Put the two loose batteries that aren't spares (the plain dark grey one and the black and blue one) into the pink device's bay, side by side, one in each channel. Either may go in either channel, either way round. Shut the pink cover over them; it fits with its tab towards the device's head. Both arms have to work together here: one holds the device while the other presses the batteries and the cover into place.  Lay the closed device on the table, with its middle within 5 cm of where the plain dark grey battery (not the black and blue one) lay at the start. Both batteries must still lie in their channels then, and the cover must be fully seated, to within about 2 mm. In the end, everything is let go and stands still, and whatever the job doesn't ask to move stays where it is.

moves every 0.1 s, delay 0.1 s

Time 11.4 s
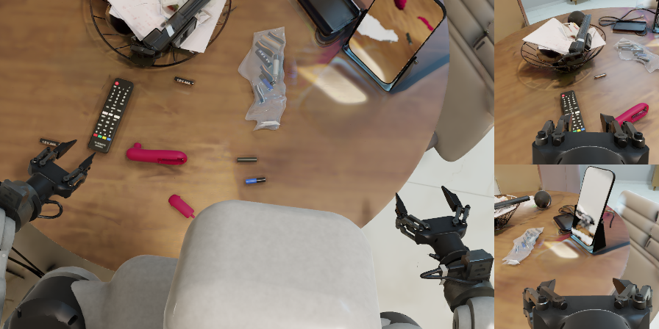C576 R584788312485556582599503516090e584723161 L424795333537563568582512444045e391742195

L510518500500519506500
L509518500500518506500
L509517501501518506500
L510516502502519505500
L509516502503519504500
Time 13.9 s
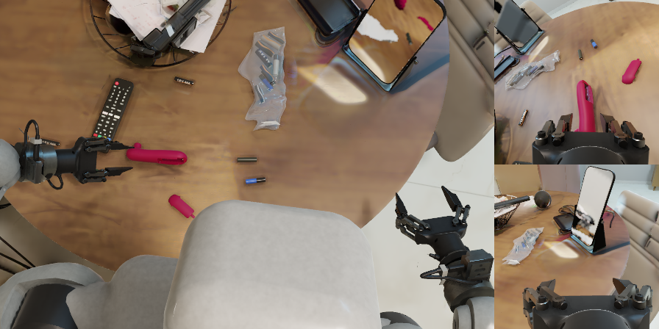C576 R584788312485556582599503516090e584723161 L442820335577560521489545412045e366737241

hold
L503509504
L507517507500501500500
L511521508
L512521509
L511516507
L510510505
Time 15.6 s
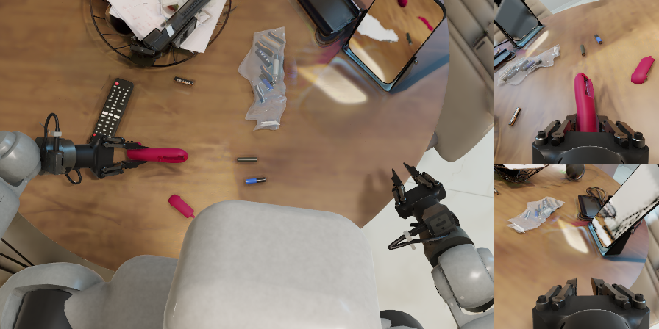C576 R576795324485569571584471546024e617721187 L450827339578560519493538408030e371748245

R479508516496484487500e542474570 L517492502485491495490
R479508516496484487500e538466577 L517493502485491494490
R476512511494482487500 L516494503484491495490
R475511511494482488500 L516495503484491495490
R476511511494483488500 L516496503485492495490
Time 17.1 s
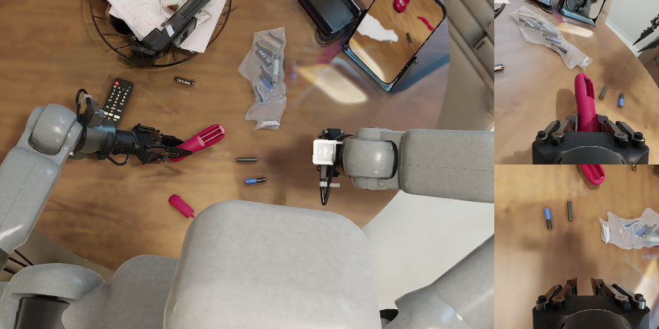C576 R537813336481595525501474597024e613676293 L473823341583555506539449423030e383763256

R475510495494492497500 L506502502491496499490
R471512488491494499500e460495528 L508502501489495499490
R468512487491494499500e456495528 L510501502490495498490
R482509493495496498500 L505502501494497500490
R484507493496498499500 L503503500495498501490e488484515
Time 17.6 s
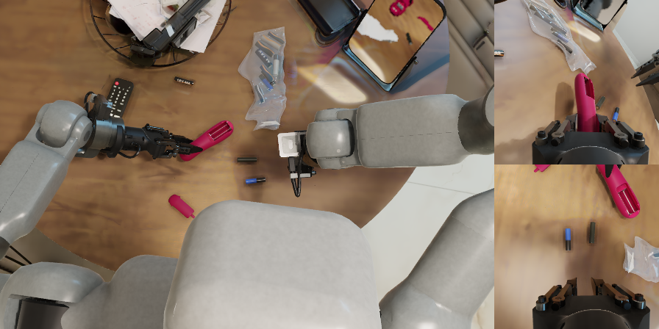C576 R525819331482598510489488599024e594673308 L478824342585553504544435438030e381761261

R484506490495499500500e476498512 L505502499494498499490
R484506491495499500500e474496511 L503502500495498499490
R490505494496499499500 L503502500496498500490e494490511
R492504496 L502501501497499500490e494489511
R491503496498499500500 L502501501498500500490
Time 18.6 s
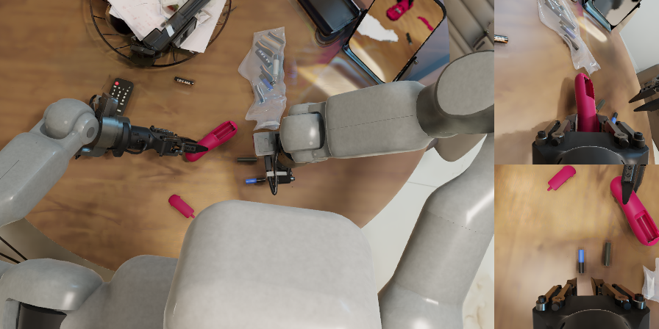C576 R515822326482598499487499599024e582673315 L480825342585553502546427449030e376752271

R496502498
R498501500 Le495490509
Le495490509
hold
hold
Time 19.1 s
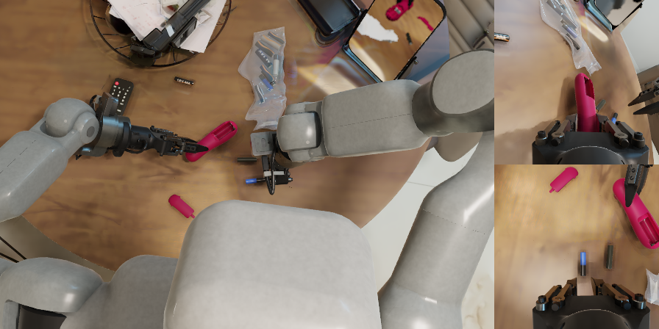C576 R514823325483598498487500599024e580674315 L480825342585553502547427450030e375750273

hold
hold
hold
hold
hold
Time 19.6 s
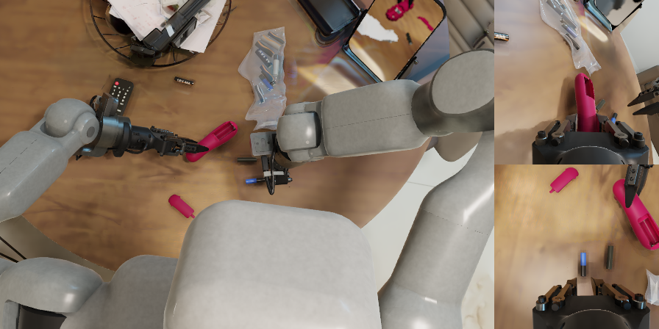C576 R514823325483598497486500599024e580674316 L481825342585553502547427451030e375750273

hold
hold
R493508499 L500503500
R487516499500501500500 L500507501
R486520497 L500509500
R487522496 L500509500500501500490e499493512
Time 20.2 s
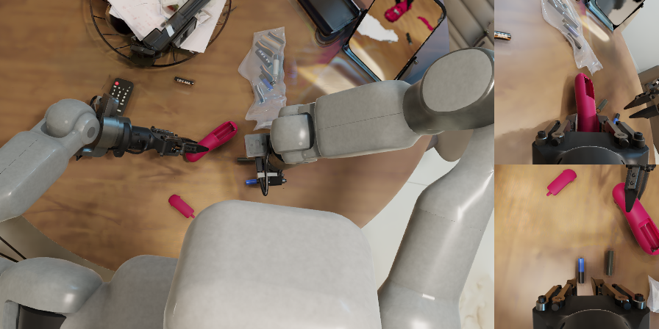C576 R511827325482598498487500599024e578677318 L481827342585553502547427450030e375750274

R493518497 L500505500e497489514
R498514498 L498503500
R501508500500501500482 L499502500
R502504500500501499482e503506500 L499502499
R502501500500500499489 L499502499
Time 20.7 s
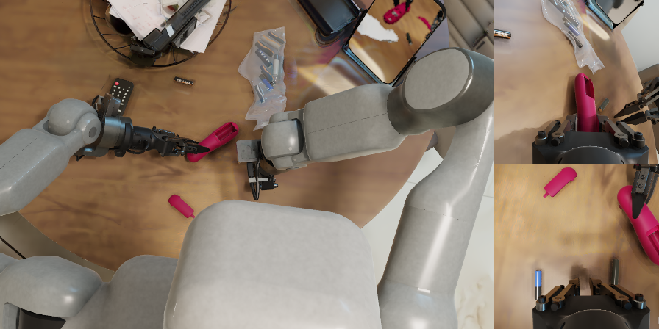C576 R508833325482598498488500599012e575684320 L481828342585552501546427450030e375748277

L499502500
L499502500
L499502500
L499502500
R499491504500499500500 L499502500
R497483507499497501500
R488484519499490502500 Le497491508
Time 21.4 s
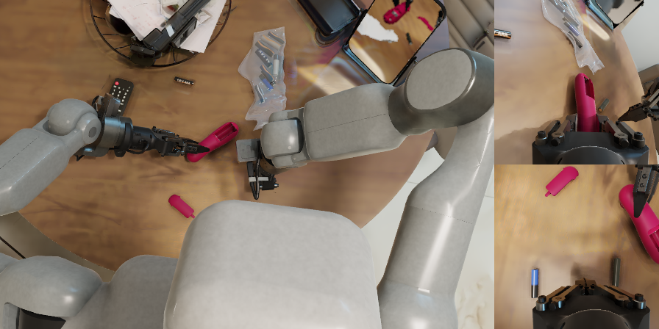C576 R508832324483598496486502599002e575684320 L481828342585552501546427450030e375748277

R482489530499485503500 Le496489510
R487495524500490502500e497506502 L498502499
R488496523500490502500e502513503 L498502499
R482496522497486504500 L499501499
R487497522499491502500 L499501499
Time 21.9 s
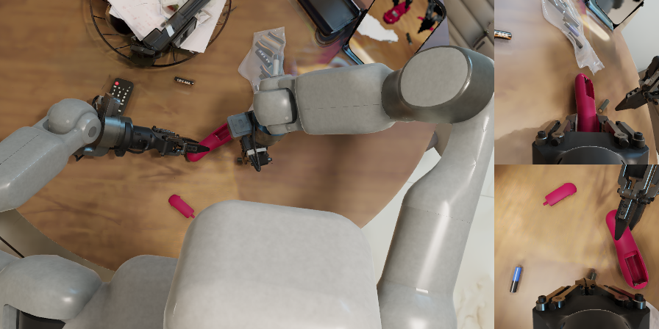C576 R501827335479597488464504593002e573683321 L481828342585552501546427450030e374745279

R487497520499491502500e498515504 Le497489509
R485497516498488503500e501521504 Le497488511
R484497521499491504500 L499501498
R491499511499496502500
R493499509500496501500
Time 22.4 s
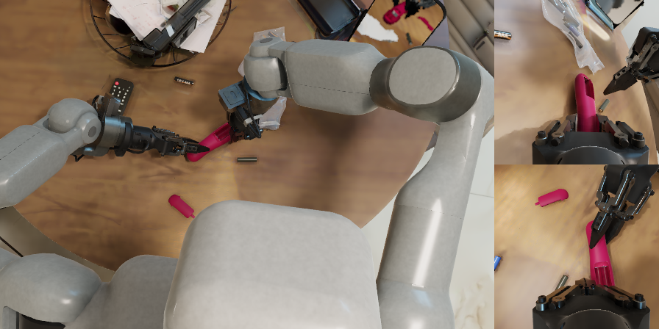C576 R495825345477596483449503586002e570690323 L481828342585552501546427450030e373743281

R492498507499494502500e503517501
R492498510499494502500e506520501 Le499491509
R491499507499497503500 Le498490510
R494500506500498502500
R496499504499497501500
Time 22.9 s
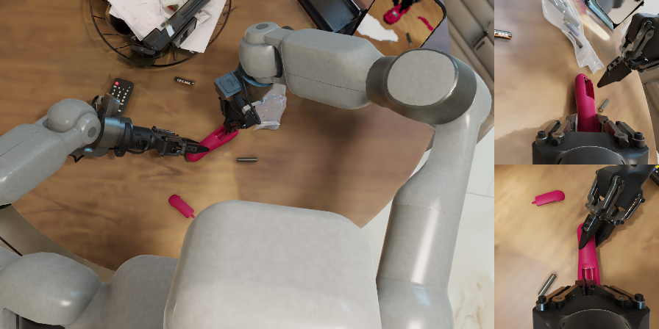C576 R493824349476595480442502581002e570695323 L481828342585552501546427450030e373741283

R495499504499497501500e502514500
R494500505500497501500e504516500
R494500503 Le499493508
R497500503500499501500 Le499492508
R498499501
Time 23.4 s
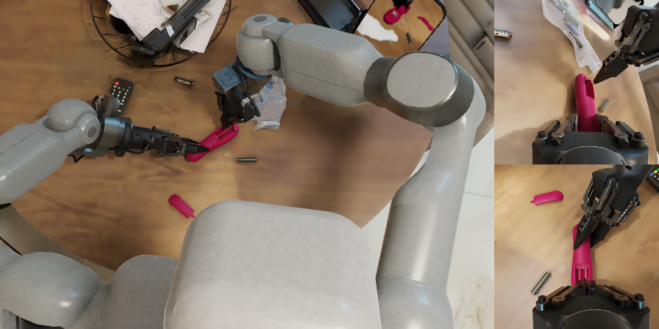C576 R491824351475594478438502579002e571699323 L481828342585552501546427450030e373740284

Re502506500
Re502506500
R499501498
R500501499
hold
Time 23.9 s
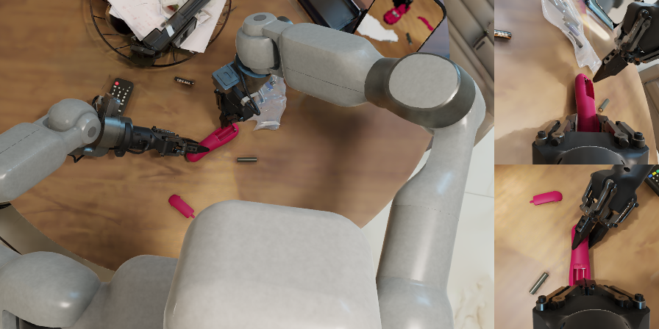C576 R490824352475594478438502578002e571701323 L481828342585552501546427450030e373739284

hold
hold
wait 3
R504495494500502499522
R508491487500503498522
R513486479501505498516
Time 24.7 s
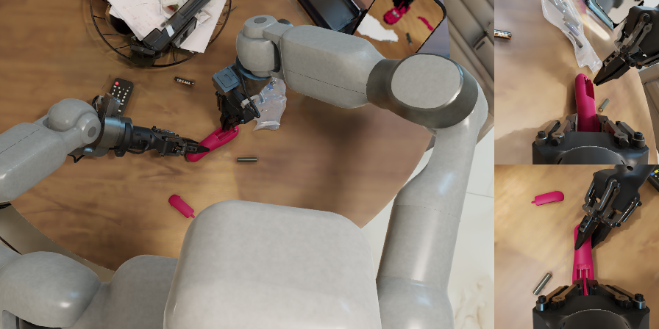C576 R492823350476595478439503579013e573700323 L481828342585552501546427450030e373739284

R517485474502507498500e533489489
R516487476501506498500e531493489
R515490475501506499500
R517492473502507498500
R517493471501506498500
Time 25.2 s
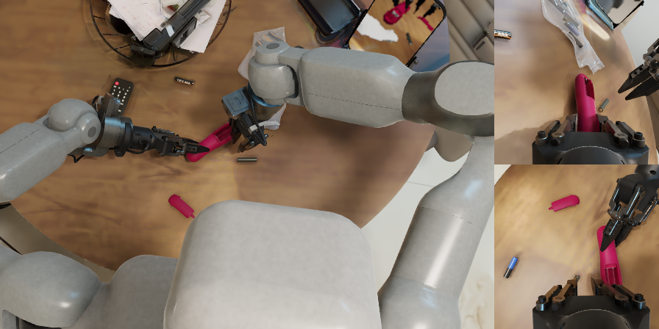C576 R499818338478596484449503586023e586695318 L481828342585552501546427450030e373739284

R518497470501506498500
R520499469501508498500
R519500469500507498500
R518502470501507498500e513488491
R518505471501507498500e510486492
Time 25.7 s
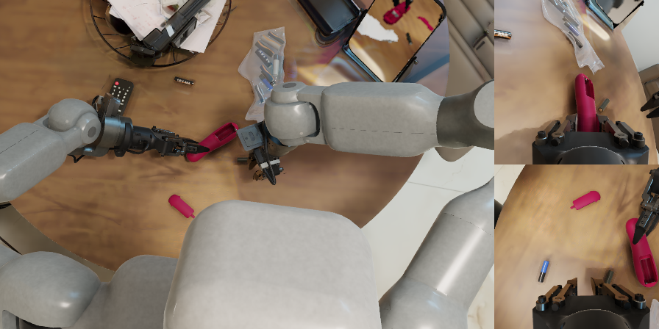C576 R507817324480597489461502592023e596693312 L481828342585552501546427450030e373739284

R520505472501506498500
R512503483501504499500
R509504484500503499500e498488499
R508507486500503499500e493485502
R510506486500502498500
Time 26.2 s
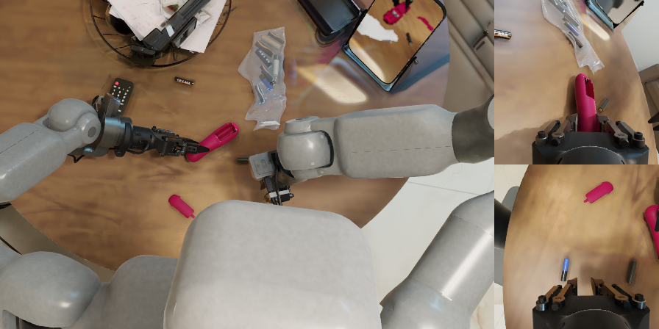C576 R513820314481598493470501596023e600689310 L481828342585552501546427450030e373739284

R508505489
R506504490500502499500e492488502
R506504492e488484504
R506503493501500499500
R505503494
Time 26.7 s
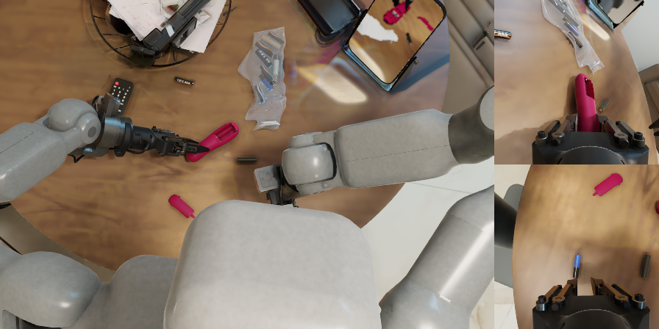C576 R516822309482598495474500596023e597685311 L481828342585552501546427450030e373739284

R504503492500502499500e487487504
R504503493e482482506
R504501497
R503501499
hold
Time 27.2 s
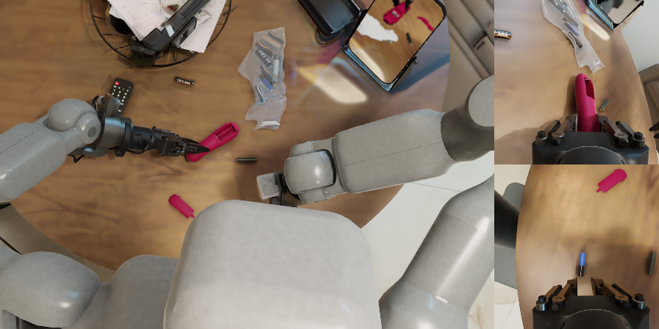C576 R517823307483598496476500597023e593682312 L481828342585552501546427450030e373739284

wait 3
R495507498500503500500
R489514496500507500500
R485520493499508500500e479516514
R484522493499507501500e473514516
R492519496
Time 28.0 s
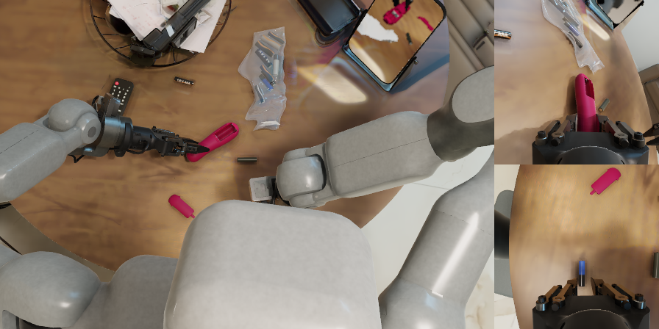C576 R513828306482598498485500599023e589686315 L481828342585552501546427450030e373739284

R498516496
R500509498500501499483e486499505
R501504499500501499483e488495504
R501501501500499500489
hold
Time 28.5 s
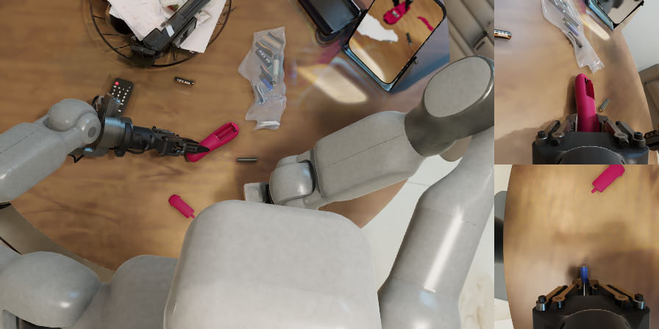C576 R511833305482598497487500599010e582688319 L481828342585552501546427450030e373739284

R501500502
R501500502
R500492505500499500500
R498484507
R491485520500494501500
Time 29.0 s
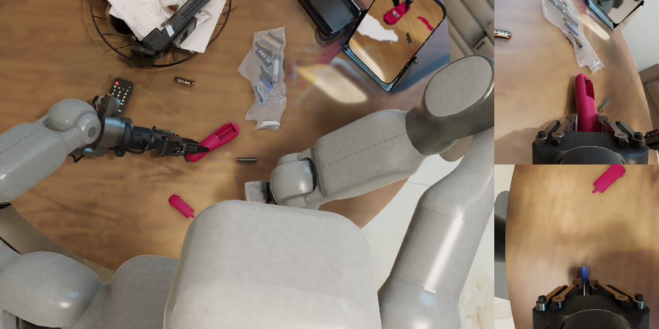C576 R512832305483598497486501599010e582686319 L481828342585552501546427450030e373739284

R484490528499490502500e480481502
R486495532500491502500e481487503
R488497531500491501500
R486497531499490502500
R485496532500491502500e496506503
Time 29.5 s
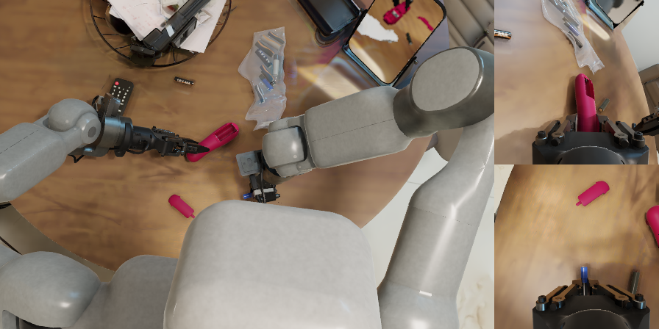C576 R506828317480598491471503596010e576680319 L481828342585552501546427450030e373739284

R486496533500491502500e500511503
R482496531498490504500
R484496531499491503500
R484497531499491503500e496517505
R483497530499490503500e499522505
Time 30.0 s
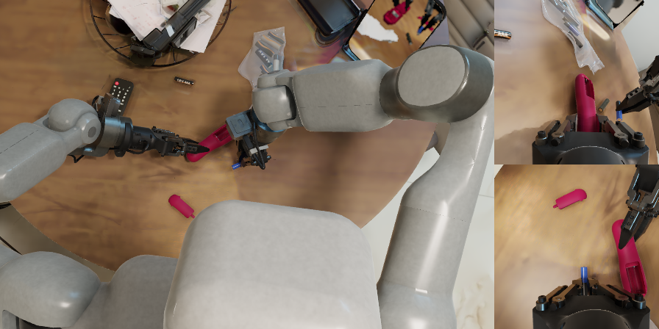C576 R500826333479597485454504589010e572683321 L481828342585552501546427450030e373739284

R483497529499493504500
R489498517499496502500
R491499513500496502500
R490499512499494502500e503519502
R492499513499495501500e505522502
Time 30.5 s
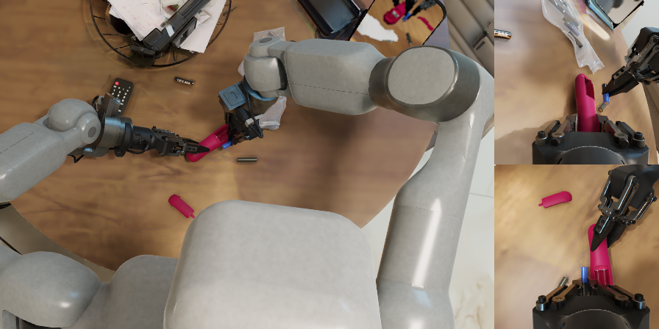C576 R495825344477595481444503583010e570689323 L481828342585552501546427450030e373739284

R490499510499498503500
R494499508500498502500
R496499507500497501500
R495499505499497501500e503514500
R494499505e505517500
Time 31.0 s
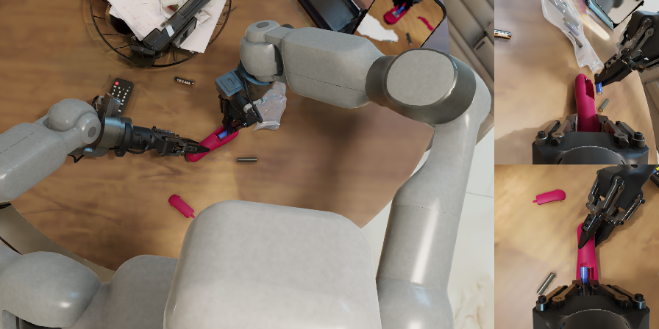C576 R493824350476595479439502580010e570695323 L481828342585552501546427450030e373739284

R493499504499499502500
R496500505
R498500503
R498500499e502506500
R498500497e503505499
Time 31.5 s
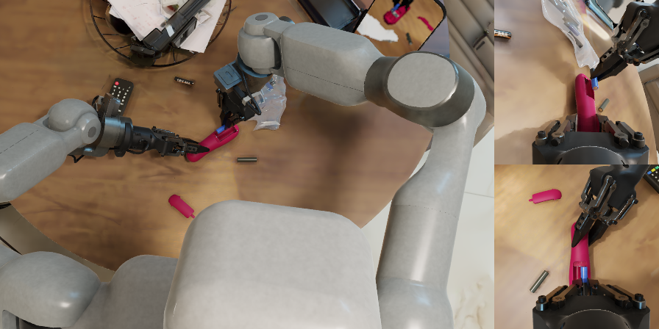C576 R491824352475595479438502579010e571699323 L481828342585552501546427450030e373739284

R498500498
hold
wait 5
R503505499499501501500
R507510499498503502500
R506511500498503501500
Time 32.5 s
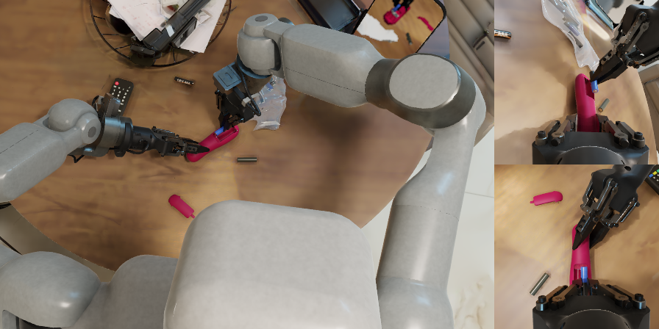C576 R491825351474594478438502579010e572702323 L481828342585552501546427450030e373739284

R503510500e506515498
R500509499e505515498
R498507498
R500504500500501500504
hold
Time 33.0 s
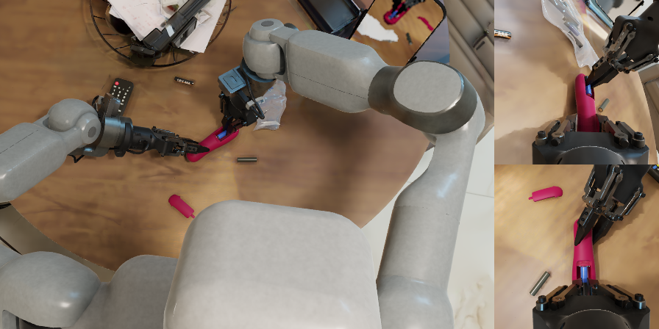C576 R492829351473593477440503580010e574707323 L481828342585552501546427450030e373739284

hold
hold
hold
hold
R500495501
R501491502
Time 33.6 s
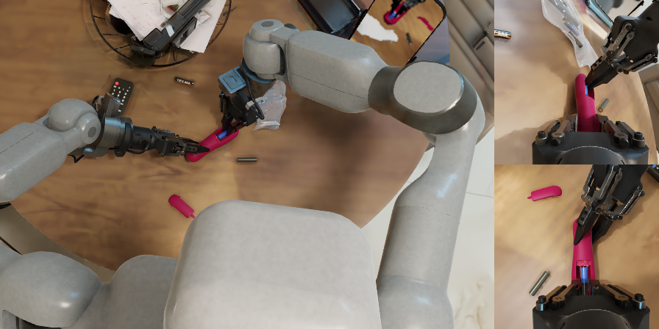C576 R492829351473594477440503580012e574707322 L481828342585552501546427450030e373739284

R501484502
R501480502e511496497
R501486501e509499497
R499494500
R500500498
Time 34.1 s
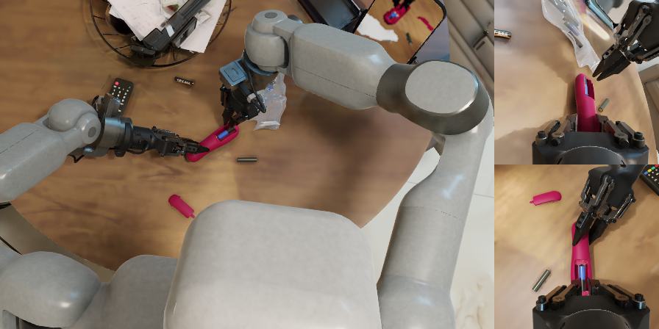C576 R493823352473594477440502580012e577705322 L481828342585552501546427450030e373739284

hold
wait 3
R501504495500499500493
R503508492500499500493
R504511493
R503512496
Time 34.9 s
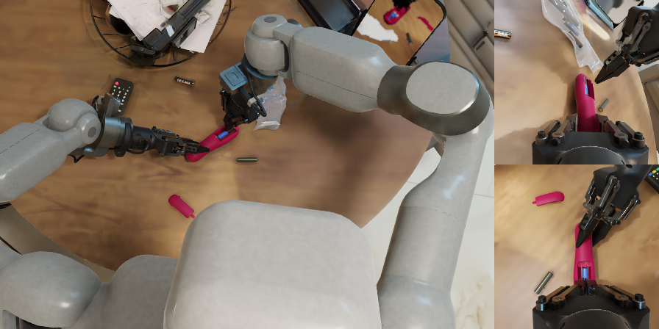C576 R493824350473594477440502580003e577706322 L481828342585552501546427450030e373739284

R501510498e503512498
R501509499500500500505e503513498
R499506500500501501505
R500505502
R499503503
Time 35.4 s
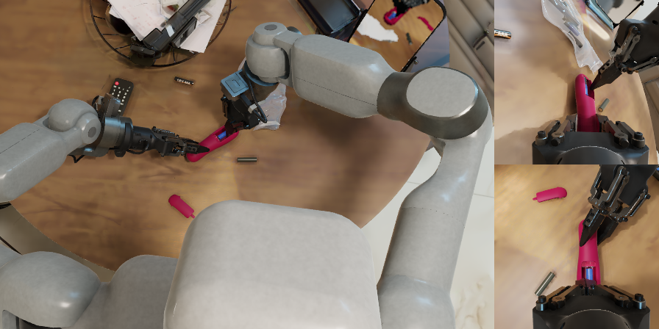C576 R493828349473593477440502580001e578710321 L481828342585552501546427450030e373739284

R498502504
R498501503
R498500502e501508499
R499495503500500500510e503506498
R499490503500501500510
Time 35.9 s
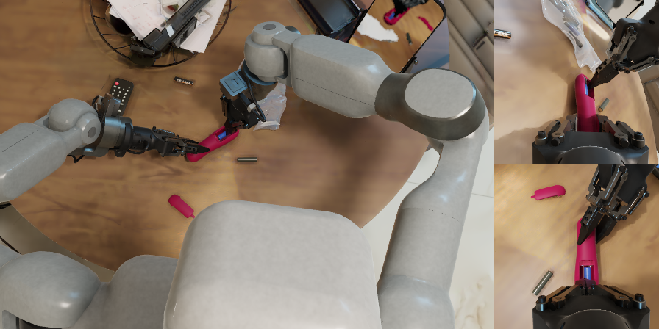C576 R492829350473594477439502579003e578711321 L481828342585552501546427450030e373739285

R502485506500501500507
R502480506
R501486505
R500494503
hold
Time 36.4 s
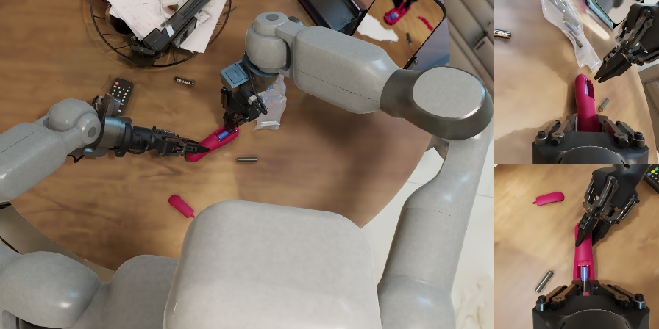C576 R493823351473593477440503580011e579709321 L481828342585552501546427450030e373739285

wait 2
R501505498501500500495
R503510496501500500495
R503514495
R502515496
R500513498
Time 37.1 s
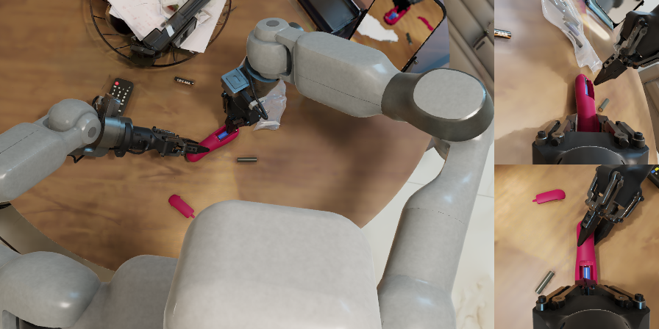C576 R493826350473594478440502580003e580711320 L481828342585552501546427450030e373739285

R499511499
R499508499e499511499
R499505500e501510498
R497502501
R499501504
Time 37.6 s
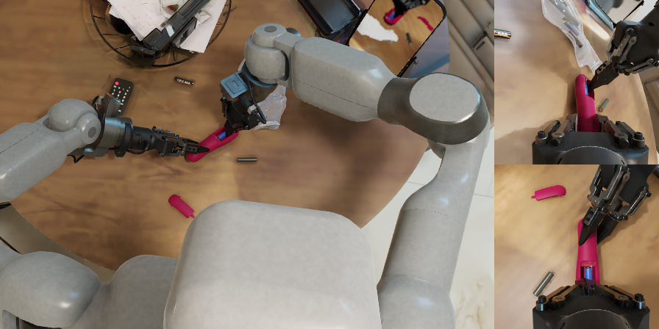C576 R493830349473594477440502580002e579714320 L481828342585552501546427450030e373739285

R499501504
R497500503
R497500502
R497500502
R498500501
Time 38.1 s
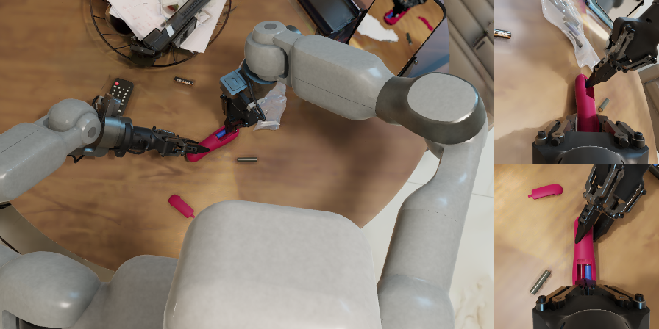C576 R493830351473594477440502580002e579715320 L481828342585552501546427450030e373739285

Re501507498
R499495500e504505498
R500491501
R503485502
R503481503
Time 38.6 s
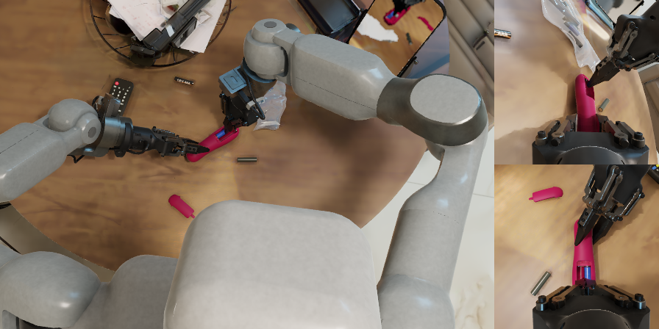C576 R492827350473594477440502580002e579716320 L481828342585552501546427450030e373739285

R502486503
R501494503
hold
hold
hold
R505499497500505498521
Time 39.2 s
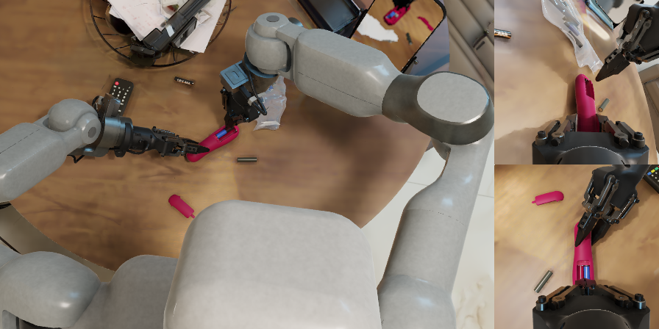C576 R493823351473594477440502580002e581713319 L481828342585552501546427450030e373739285

R510500493501510496521
R514499487502513496516
R517498483502515495505
R518498482502517495500
R517498483502517495500
